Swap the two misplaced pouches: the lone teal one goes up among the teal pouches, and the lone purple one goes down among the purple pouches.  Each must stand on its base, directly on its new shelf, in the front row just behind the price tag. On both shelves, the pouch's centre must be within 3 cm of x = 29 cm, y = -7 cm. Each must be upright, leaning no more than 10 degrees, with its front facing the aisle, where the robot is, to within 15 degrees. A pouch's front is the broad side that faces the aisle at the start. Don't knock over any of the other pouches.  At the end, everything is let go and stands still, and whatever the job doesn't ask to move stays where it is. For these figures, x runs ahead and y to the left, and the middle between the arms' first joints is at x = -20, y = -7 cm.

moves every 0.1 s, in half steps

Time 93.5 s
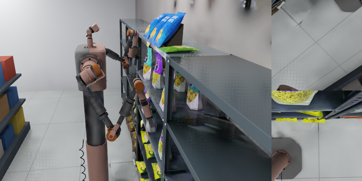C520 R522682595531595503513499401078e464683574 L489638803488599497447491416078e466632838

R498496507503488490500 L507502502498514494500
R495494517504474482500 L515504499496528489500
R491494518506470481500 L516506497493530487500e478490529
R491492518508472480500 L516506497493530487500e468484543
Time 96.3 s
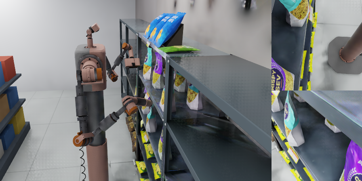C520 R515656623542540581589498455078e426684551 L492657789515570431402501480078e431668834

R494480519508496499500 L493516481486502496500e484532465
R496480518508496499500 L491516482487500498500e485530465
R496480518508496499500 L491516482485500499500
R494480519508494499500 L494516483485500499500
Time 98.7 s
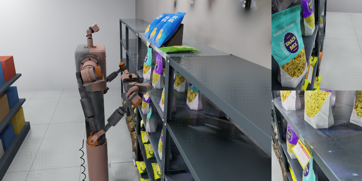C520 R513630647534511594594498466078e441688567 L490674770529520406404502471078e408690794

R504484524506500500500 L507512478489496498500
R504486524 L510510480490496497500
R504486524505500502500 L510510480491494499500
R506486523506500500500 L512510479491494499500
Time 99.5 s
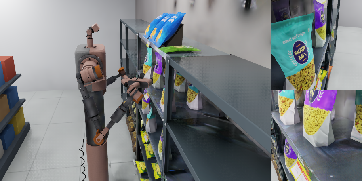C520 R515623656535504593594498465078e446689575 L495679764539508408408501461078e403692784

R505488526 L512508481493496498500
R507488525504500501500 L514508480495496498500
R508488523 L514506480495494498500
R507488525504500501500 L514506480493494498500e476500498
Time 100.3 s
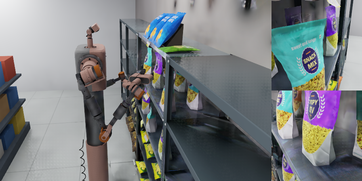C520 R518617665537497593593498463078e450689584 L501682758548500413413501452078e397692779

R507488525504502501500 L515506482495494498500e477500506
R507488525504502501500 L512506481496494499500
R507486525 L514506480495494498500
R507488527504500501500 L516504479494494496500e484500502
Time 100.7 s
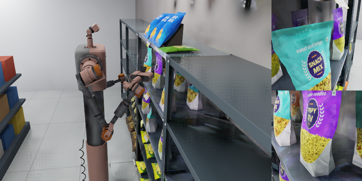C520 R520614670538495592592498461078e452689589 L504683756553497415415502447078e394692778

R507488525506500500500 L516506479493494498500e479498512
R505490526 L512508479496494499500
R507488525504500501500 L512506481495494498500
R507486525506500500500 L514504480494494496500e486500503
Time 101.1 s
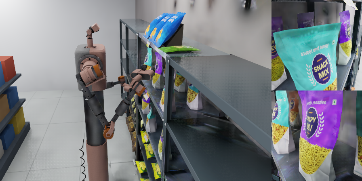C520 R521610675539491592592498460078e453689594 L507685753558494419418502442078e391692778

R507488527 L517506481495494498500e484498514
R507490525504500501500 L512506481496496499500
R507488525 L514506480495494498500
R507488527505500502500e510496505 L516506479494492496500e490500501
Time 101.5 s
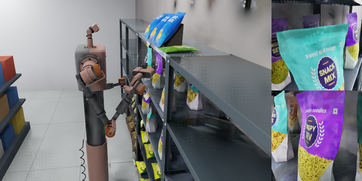C520 R523607680540488591591498460078e455688599 L511686750562490422422502438078e389692778

R507488527504500501500e512498498 L516504479493494498500e486498514
R506490528504500501500 L512506479495496498500
R507490525504500501500 L512506481497494497500
R505488526504500501500 L515506482495494498500e493500505
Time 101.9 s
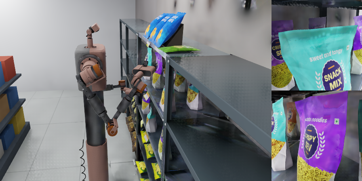C520 R524604684541484590591498458078e457687600 L514688747565487426425502434078e387692778

R505490526e514496497 L514504480494494496500e493500515
R506490523504500501500e518496490 L512506481495496498500
R505494521 L511504483496496499500
R505496520503500501500 L511502483495496498500e496500508
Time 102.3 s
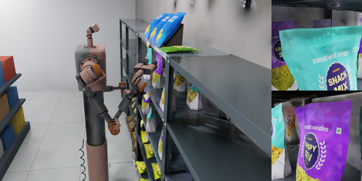C520 R525602688541482589591498458078e459687601 L516689745568485428427501431078e386691778

R506496517 L509502484497496497500e496500518
R503496516e514496486 L506502487
R503496514503500501500e516496479 L506500487497498499500
R503498514 L507502489497496499500
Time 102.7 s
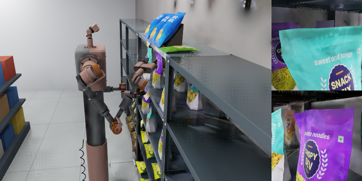C520 R526599691542480589590498457078e461686601 L518690744570483431430502429078e386691781

R503500514 L507500489496496499500e498500518
R504500511503500501500 L507500489e499500528
R504500511 L504502486497500499500
R502500512e514496485 L505500490
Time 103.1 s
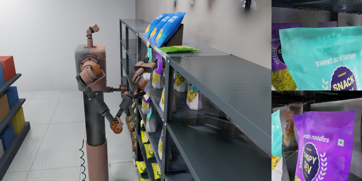C520 R527598693542479588590499456078e462685601 L519691743571481432431501427078e385691783

R501500510e517496481 L505500490e501500510
R503502508 L503500490497498499500e502500516
R503502508503498501500 L503500490
R503502508 L503500490
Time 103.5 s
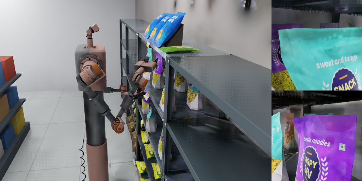C520 R527597694542478588590498456078e464685600 L520691742572480434432501426078e385691784

R501502508 L504500492499500498500
R501502508e511496490 L504498492
R503504508e510498486 L504498492497498499500e501500515
R503504508 L502498493e500500517
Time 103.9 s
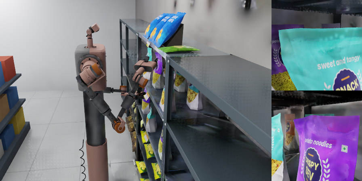C520 R527597695542477588590498457078e465684599 L521691741573479435433501425078e386691785

R503502508501500502500 L501500491
R503502508 L503500490
R502502506 L503500490497500499500
R502502506e509498488 L502500493
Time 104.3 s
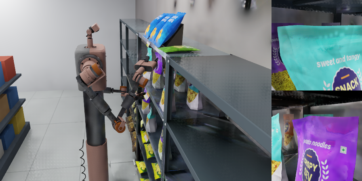C520 R528597695542477588590498456078e466684599 L521692741573479435433501425078e386691786

R501502508e509498488 L502498493e501500510
R501504508500500500500 L504498492497498499500e501500515
R502504506 L502498493
R501504504 L500498494
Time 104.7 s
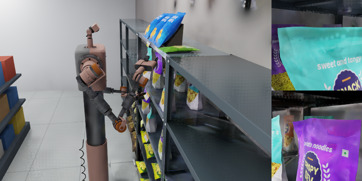C520 R528596696542477587590498456078e467684599 L521692740574478436434500425078e386691787

R501504504 L500498494
R501506504 L500498494
R501506502 L501498496
hold
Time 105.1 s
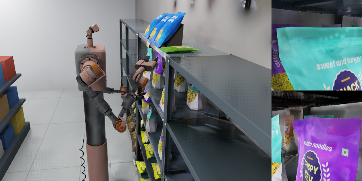C520 R528596696542477588590498456078e467683598 L521692740574478436434500425078e386691787

hold
R511506507 L509502495503502501500
R520510510499496503500 L519506493
R523512511497494503500 L523506494503502503500
R525510510 L523508492504502505500
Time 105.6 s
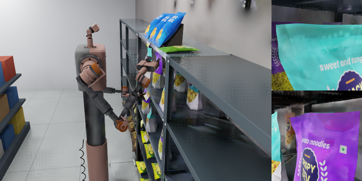C520 R531598698541478589591499458078e469683598 L524693739573480435434500425078e389692788

R523510511498496501500 L521506493505502502500
R523510511496496501500 L521506495503502503500
R523510511496496501500 L521506495504500505500
R523510511 L523506492503500503500
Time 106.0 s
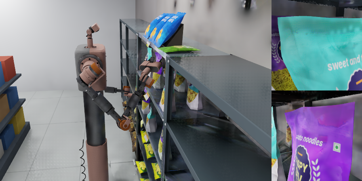C520 R537600701538480590592499461078e474680597 L529694737573484434433500426078e394692791

R523512511497496503500 L521508493503502503500
R522512514497496503500e523488492 L521506495504502505500e526498520
R522508515497496499500 L523506492505504502500
R521508516497496499500 L520506491505504502500
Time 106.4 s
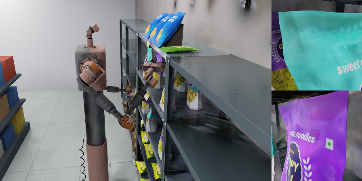C520 R541602703536482592593499463078e477678596 L534695736573487432432500427078e398692794

R517506519498496501500 L520506491504504505500
R516506522498494501500 L519506487504506505500
R516506522 L519506489504506505500
R512502523500496500500 L519504487502506506500
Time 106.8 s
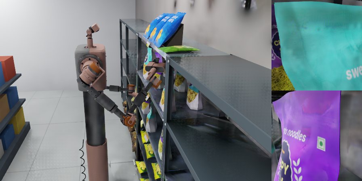C520 R545604708533484593594498466078e481676598 L538697733570492429429499430078e405691798

R507502527500494500500 L517504483502508506500
R507500527 L517502483504510505500
R509500526500496500500 L516502484504512505500
R507502527499494498500 L515502482502512506500
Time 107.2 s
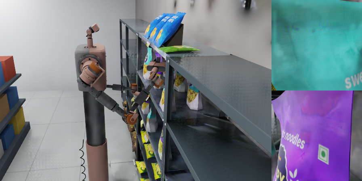C520 R547604713530484594595498469078e483674600 L541697730566496425425497434078e412690802

R507502527 L514502480503512508500
R509500525500496500500 L512500481505512507500
R505500515500496500465e515488499 L507500489503506503495
R501500504500498500465e510494492 L503500497500502500495
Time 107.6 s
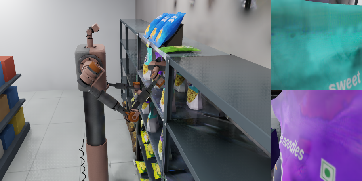C520 R548604718527483595596497473053e486672603 L544697727560500420420495440075e419687805

R498500501500500500484
hold
hold
hold
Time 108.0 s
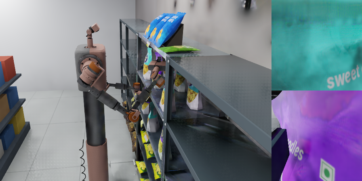C520 R548604718527483595596498473045e486672602 L543698726560501420420494440075e419687805

hold
R493500498500500500486 L494500508500500500481
R486500496500500500486 L488500515500500500481
R482500496500500500488 L484500514500500500483
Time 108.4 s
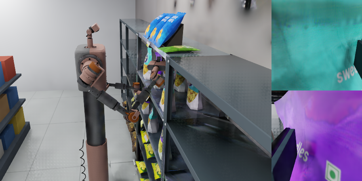C520 R546603717527483595596498472030e485672602 L542698728559500420420494441054e418687806

R482502498500500500491 L482500515500500500488
R483502500500500500490 L481500511500500500488
R481500500500500500492e502500487 L480500509500500500490
R482500502500500500489e504500486 L479500505500500500489
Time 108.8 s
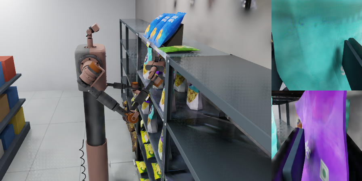C520 R543604717527483595596498472020e484673601 L539698730560500420420494440040e414688808

R482502504497500499491 L479500505500500500491
R488502502498500501495 L478500504502500499490
R496500499 L477502502502500499493
L478502499499500498491e476504493
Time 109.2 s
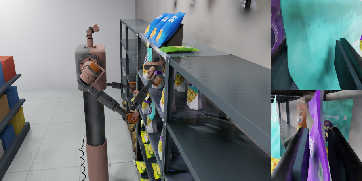C520 R541604717527484595596498472013e484673600 L533697731560500420420494440027e409688809

L478500497500500500492e476504492
L478500497500500500490
L479500495502500499492
L480502492502500499490
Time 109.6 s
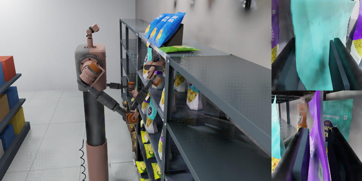C520 R541604717527484595596498472013e484673600 L529697730560500420420493440019e405688808

L480500492501500497492
Re507496489 L488500496501500497531
Re507496489 L496502499502500499532
L500502500500500500514
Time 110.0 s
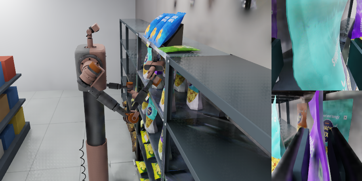C520 R541604717527484595596498472013e485673599 L527697729560500420420495440048e403688808

hold
hold
hold
L501500491500500500510
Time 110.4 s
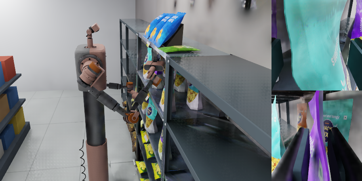C520 R541604717527484595596498472013e485673599 L527697729560500420420495440052e403688808

L504500482500500500510
L505498479
L504500482
L503500484
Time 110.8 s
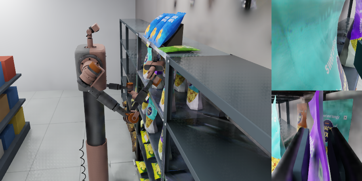C520 R541604717527484595596498472013e485673599 L528698726560500420420495440058e404689807

L503500484
L503500490
L504500501500500500480
L508500506500500500480
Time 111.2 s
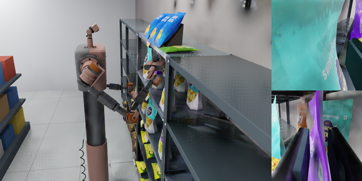C520 R541604717527484595596498472013e485673598 L528698724560500420420495440042e405689806

L506500504500500500494
L505500502500500500482
L506500504500500500482
L505500502500500500494
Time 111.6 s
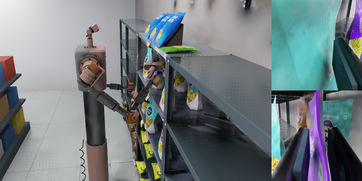C520 R541604717527484595596498472013e485673598 L529698724559501419419495441025e406689806

R501500502500500500488 L503500501500500500476
R500500500500500500488 L501500502500500500476
R500500500500500500490e506498492 L503500501500500500488
R500500500500500500491 L500500500500500500489
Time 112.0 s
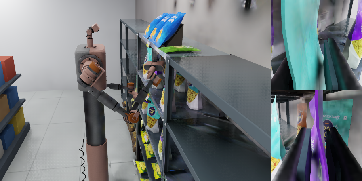C520 R541604717527484595596497472010e486672598 L530698725560501420420494440011e406689806

R500502500500500500491 L500500500500500500490
hold
R500488500 L500488500
R500474500 L500476500
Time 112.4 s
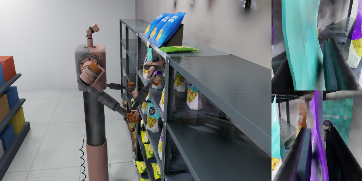C520 R541603718527485595596497472010e486672598 L530697725560502420420494440011e406689807

R500472500 L500474500
R500484500 L500482500
R501490497 L500492500e497502492
R501494497 Le497504491
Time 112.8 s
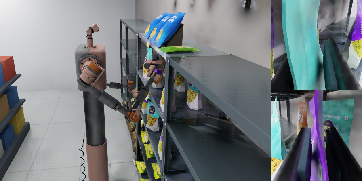C520 R540602718527486595596498472010e488671598 L529695725559502419420495441011e406688808

R501494497
R501494497
R501494497
R502496499
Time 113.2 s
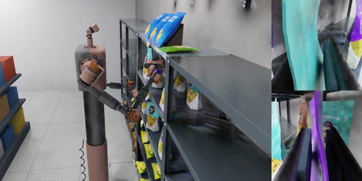C520 R541601718527485595596497472010e488671598 L529695724559502419420495441011e406689808

hold
hold
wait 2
R492500490500498500491 L491500503499502498490
R486500479 L480500509500506500490
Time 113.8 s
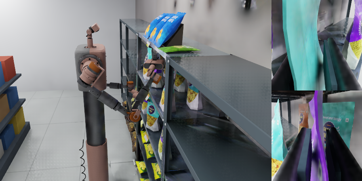C520 R540601717526485595596497473010e488671598 L529695725559501419419495441011e406689808

R485500476500496500491 L477500512498508501490
R485500476 L477500512500508500490
R486500477 L479502512500508500490
R486500477500498500491 L479500512500508500490
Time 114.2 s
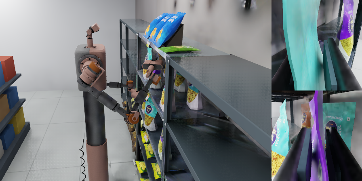C520 R536601712524485596597497475010e487672593 L523695727553501415415495447011e404687811

R483500476500496500491 L477502514501506502490
R485500476 L477502512500506500490
R485500476500498500491 L477500512500508500490
R485500476500496500491 L479500512500508500490
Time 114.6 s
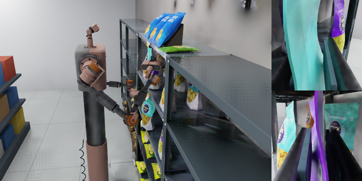C520 R533601708522485596597497477010e486673590 L519694729549501413413495451011e403687814

R485502476 L479502512500508500490
R485502476500498500491 L477502514500508500490
R485500476500496500491 L477502514500508500490
R485500476 L477500512500506500490
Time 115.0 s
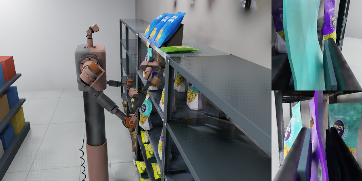C520 R530601702520485597598498480010e484674585 L514695732544501410410495456011e402685817

R486500477e488508489 L479500512499506503490
R484500478500498500491e486508490 L479500512500508500490
R483500476500496500491 L477498512500508500490
R485500476 L477498512500508500490
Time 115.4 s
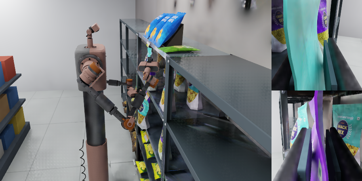C520 R526600697518485597598498482010e482675582 L509694735538501408408495462011e401684820

R485500476500498500491 L477498512500508500490
R486500477500496500491 L479498512500508500490
R486502477 L481496511500506500490e495498504
R485502476500498500491 L481492511501506502490e493498505
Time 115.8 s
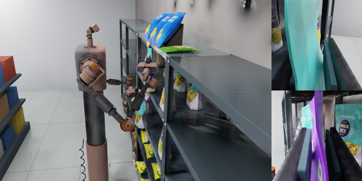C520 R523601692516485598599498484010e480676578 L504693737533501406406495467011e400683822

R485500476500496500491 L479490512500508500490
R485500476 L479490512500508500490
R485500476500498500491 L481490513498506501490
R484500478 L482490510500506500490
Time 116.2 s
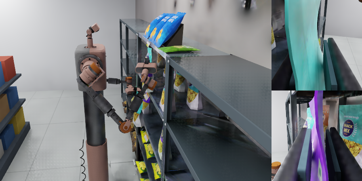C520 R519600688513484598599498486010e478676574 L500691739528500404404495472011e399682824

R486502477500498500491 L484486508500506500490
R486502477500496500491 L486482507500506500490
R486500477 L486480509500506500490
R485500476500496500491 L486478509500506500490
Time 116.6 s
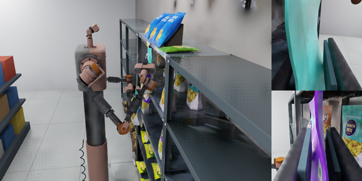C520 R516600683511484598599498488010e476677570 L497687741523500403403495477011e399680827

R483500476e484508491 L487478507
R486502477e483508493 L487480507500504500490
R485502476500498500491 L489480506
R483502476500496500491 L493478505500504500490
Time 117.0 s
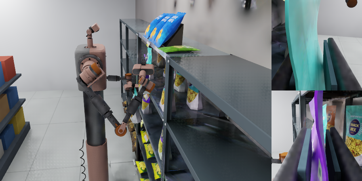C520 R512600678509484598600498491010e473678568 L495683742521500402402495479011e399678830

R485502476 L495474504
R485504476500496500491 L497474503500502500490
R485504476 L495476504500504500490
R486504477 L495476504
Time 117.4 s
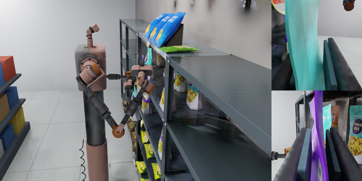C520 R509601673507484598600498493010e470678564 L493678742518500402402495482011e400677832

R486510479500498500491 L498476501
R487516481500496500491 L500474500
R487518481 L501474502
R487518481501498502491 L501474502500502500490
